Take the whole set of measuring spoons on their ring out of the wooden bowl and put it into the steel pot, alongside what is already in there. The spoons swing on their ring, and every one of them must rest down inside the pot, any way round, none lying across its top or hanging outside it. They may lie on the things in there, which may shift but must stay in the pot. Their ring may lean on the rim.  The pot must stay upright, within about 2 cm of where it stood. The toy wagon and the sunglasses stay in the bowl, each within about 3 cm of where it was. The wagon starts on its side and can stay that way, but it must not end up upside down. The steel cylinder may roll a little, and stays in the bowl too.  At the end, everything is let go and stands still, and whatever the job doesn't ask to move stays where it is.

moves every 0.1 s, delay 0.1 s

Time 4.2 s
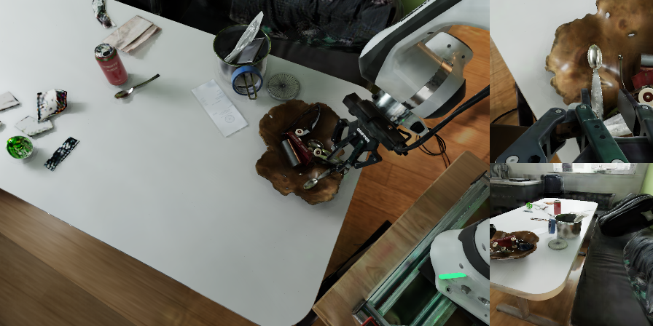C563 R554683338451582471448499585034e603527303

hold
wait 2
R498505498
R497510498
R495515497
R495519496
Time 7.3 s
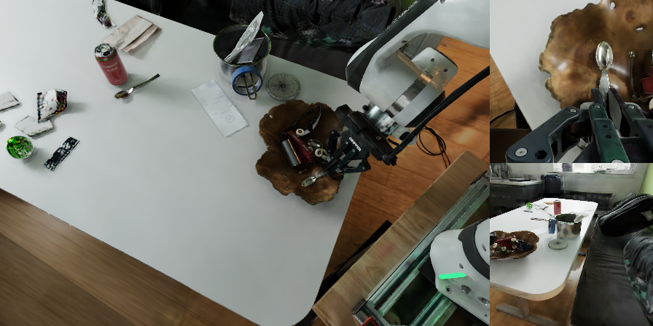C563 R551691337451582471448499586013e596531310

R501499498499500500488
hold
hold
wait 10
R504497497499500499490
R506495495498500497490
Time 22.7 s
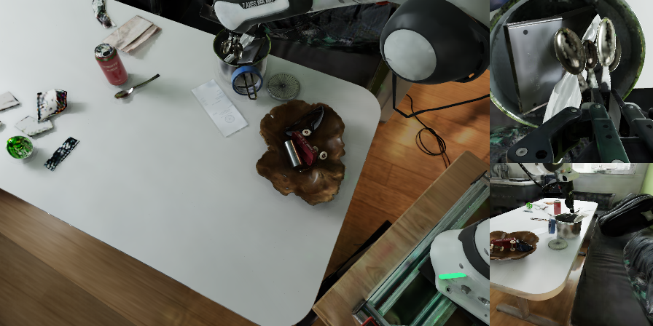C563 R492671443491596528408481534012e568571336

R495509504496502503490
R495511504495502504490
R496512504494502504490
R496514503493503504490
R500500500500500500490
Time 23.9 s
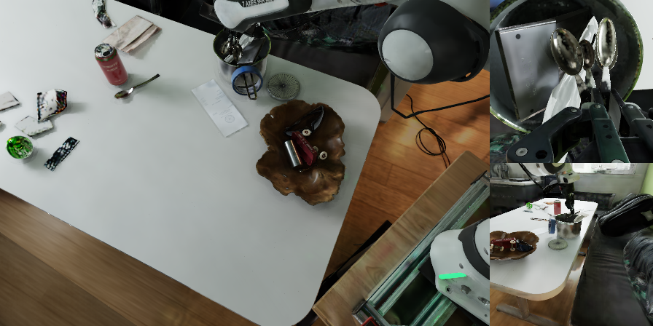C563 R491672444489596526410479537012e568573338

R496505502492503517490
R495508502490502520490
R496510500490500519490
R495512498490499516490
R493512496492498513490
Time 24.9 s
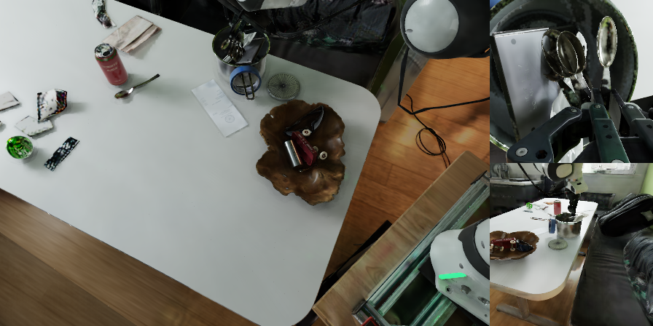C563 R491675445464592512419462546012e577574345

R492515499494498509490
R493514500495498507490
R500500500500500500490
R500500500500500500490
hold
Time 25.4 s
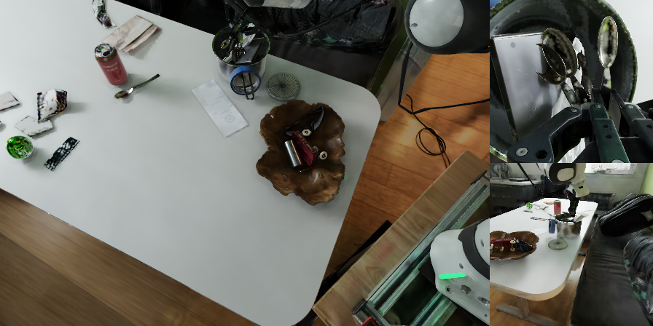C563 R491676445459591509422459547012e579575347

hold
hold
R500497501503501493490
R499493503507502486490
R498489504511503479490
R496486504512504475490
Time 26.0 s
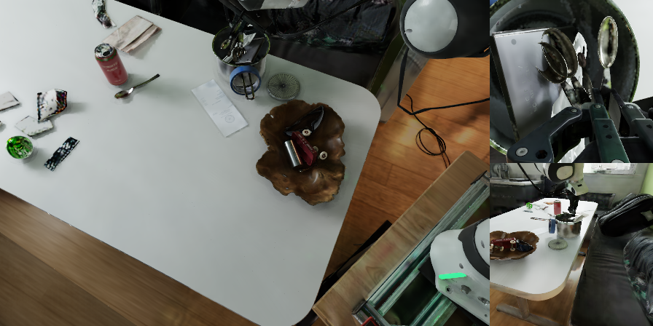C563 R491675446465593513419463546012e576575345

R495487506514505476490
R496488509515505478490
R496496510514503490490
R496505511512500500490
R499510507506494511490
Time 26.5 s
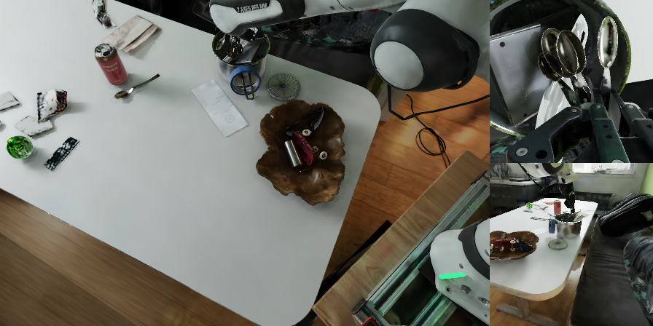C563 R487671446488594532414474544012e566574337

R506512502500490517490
R507510495496486521490
R507505488493483523490
R505501484492482524490
R504500482492481524490
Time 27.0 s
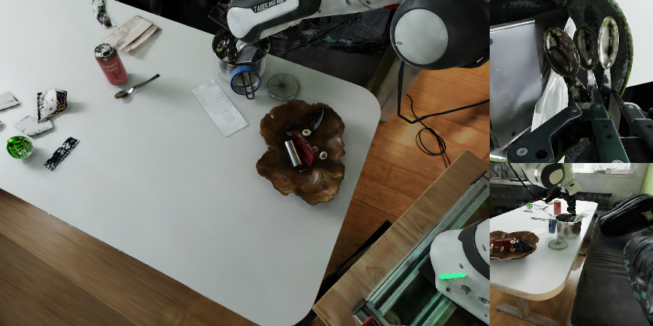C563 R487676447464588530417455534012e574573343

R503500484494484521490
R501499489496486520490
R498499493498491514490
R496500494498494509490
R495501495499497505490
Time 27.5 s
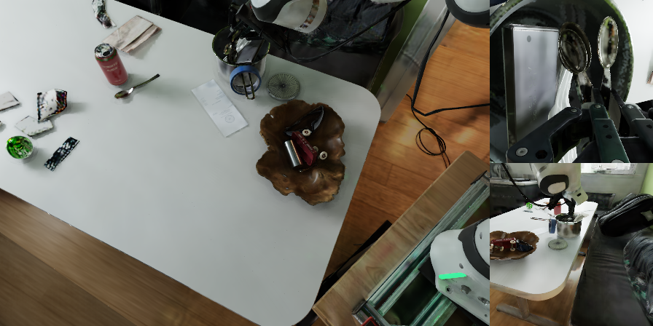C563 R490676443442580517424440524012e591574352

R494501495499498503490
R495502495498498503490
R497501498499499503490
hold
R501497504
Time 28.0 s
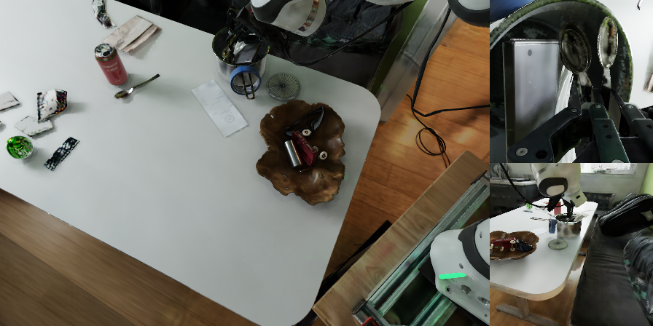C563 R488677441440579514425438523012e592575353

R502495505
R501496504
R500497502
R499499501
hold
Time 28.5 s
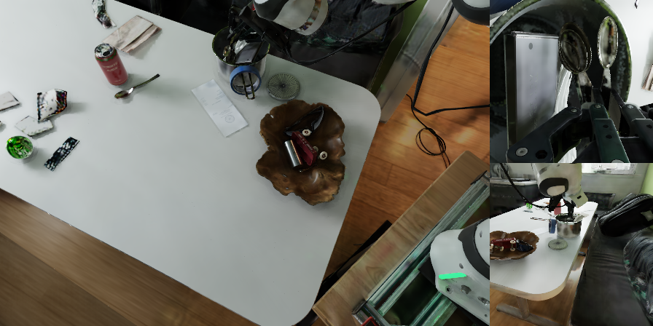C563 R489677442439578515426437523012e593575353

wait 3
R498501504501502499490
R498502507501505498490
R497504510503507497490
R497506512503509496490
R497507510504508495490
R497507510504507496490
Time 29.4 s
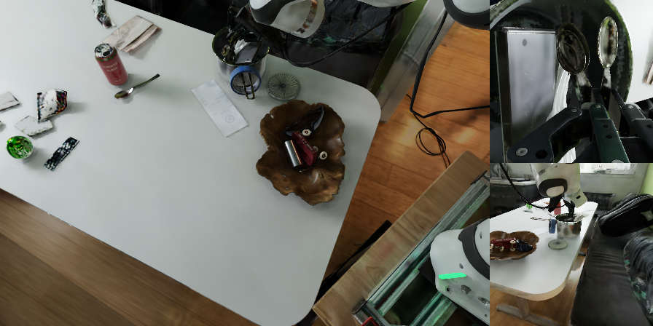C563 R488678444441578519426438524012e591575353

R498504508503505497490
R500502507502504498490
R502501506501504498490
R503501506501503498490
R503501506501503499490
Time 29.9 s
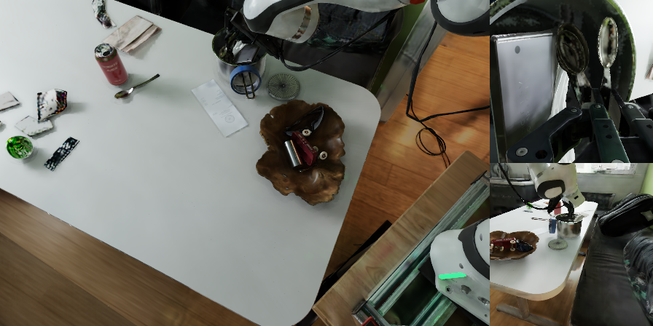C563 R487679444443579523425438524012e587576351

R503501506500503499490
R502501505
R502501503
hold
hold
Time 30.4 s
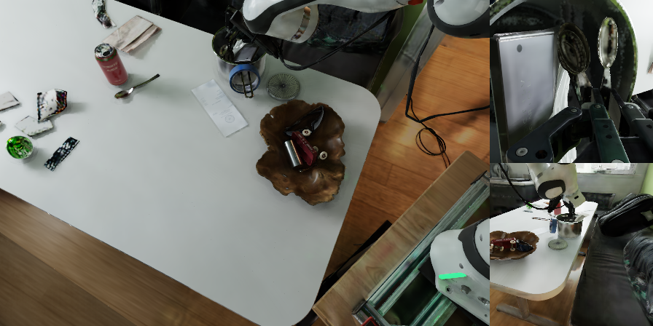C563 R487679446444579525426439527012e587576351

hold
hold
R500501500500499499514
R500500500500500500511
R500500499500500500511
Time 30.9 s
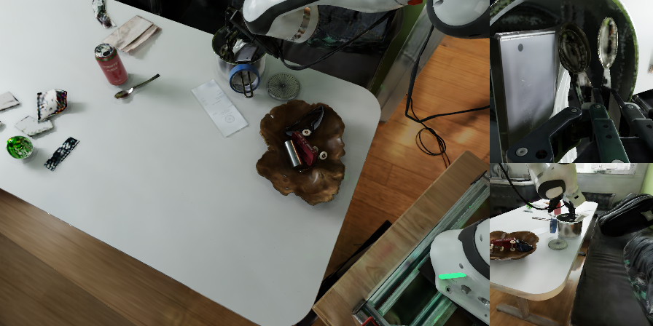C563 R487679446444579525425439526017e587576351

R499500498
R498500498
R498500498
R498500498
R498500498
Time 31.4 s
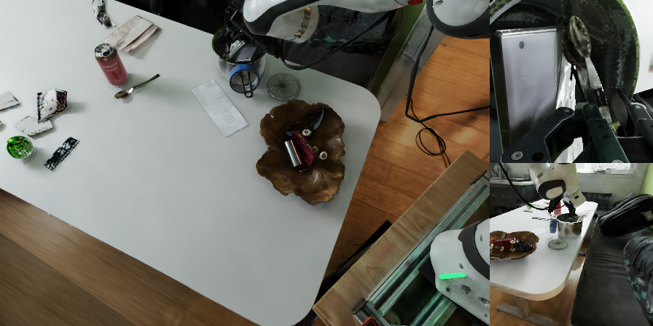C563 R488679446445579525425439526023e586576351

hold
hold
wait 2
R504493498
R509486496
R513474493500500500511
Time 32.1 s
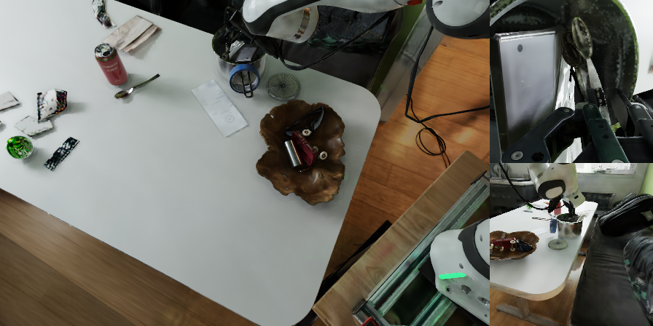C563 R487679446444579526425439526023e587575351

R518463490499500500511
R519449488499499500537
R519439486498499499529
R517441484497499499540
R515447482497499498536
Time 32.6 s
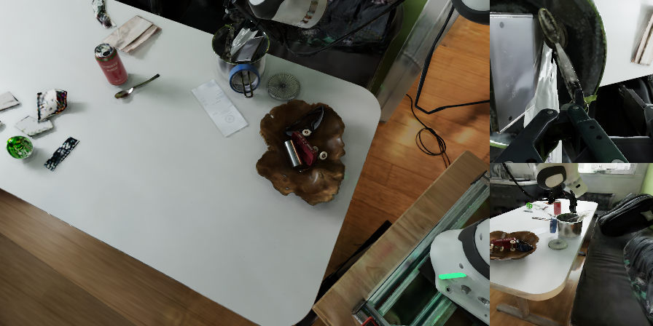C563 R490664448444578528426437525051e590568348

R514462482497499499533
R513475483496499499523
R512488485496499499513
R510496487496500499500
R509499488497500499500
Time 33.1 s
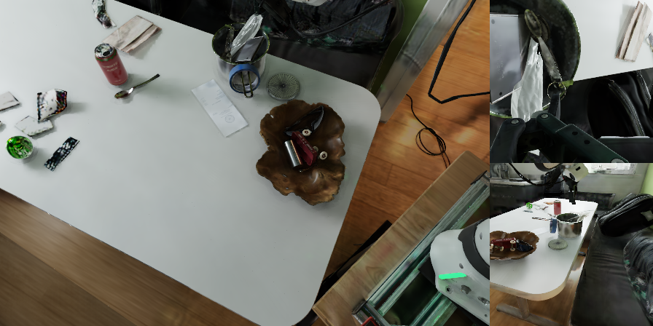C563 R492652446444578528426438525088e592559344

R507500489497499499500
R507499490
R507497491
R506497492
R505497494
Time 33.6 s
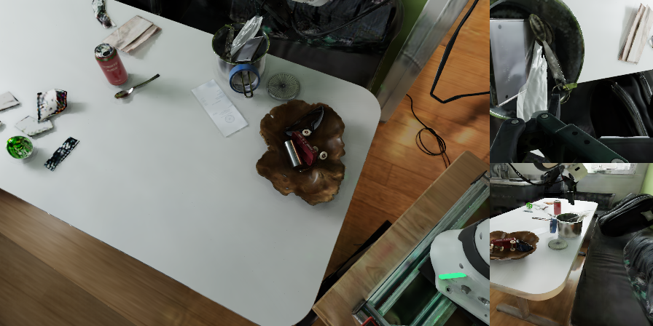C563 R493652444444579526425439526088e593558343

R503498496
R501500498
hold
R499502501
R499501501
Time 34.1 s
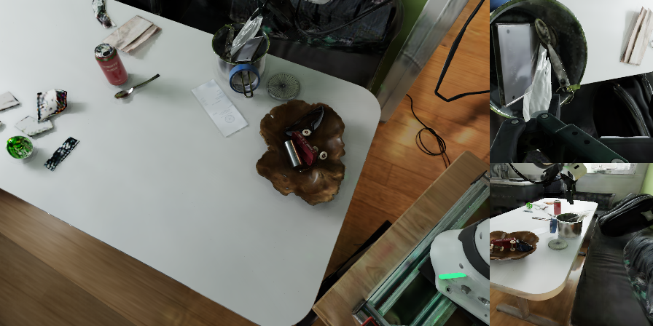C563 R494651443445580525425440526088e594556342

R498500502
R498500502
R498500502
R499501502
R499501502
R499501502
R499501502
R499501502
R499501502
R499501502
R498500502
R498500502
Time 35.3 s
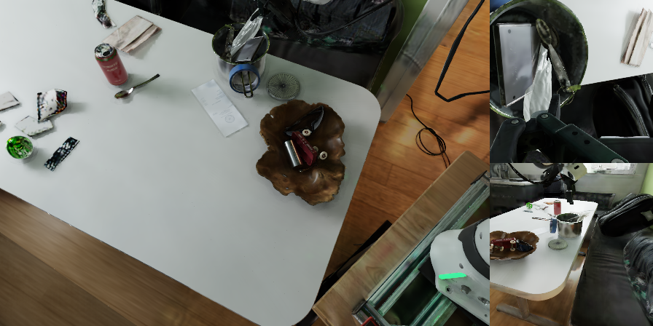C563 R494651443445580525425440526088e594556342

R498499502
R498499502
R499499502
R499500502
hold
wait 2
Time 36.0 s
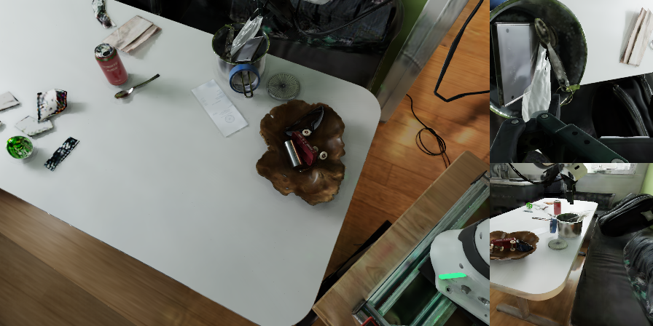C563 R494651443444579525425439526088e594556342

hold
hold
hold
hold
hold
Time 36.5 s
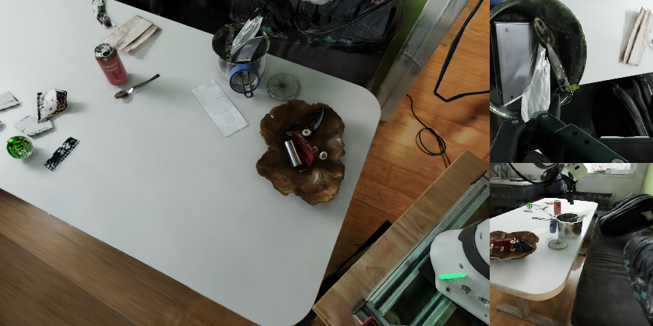C563 R494651443444579525425439526088e594556342

done
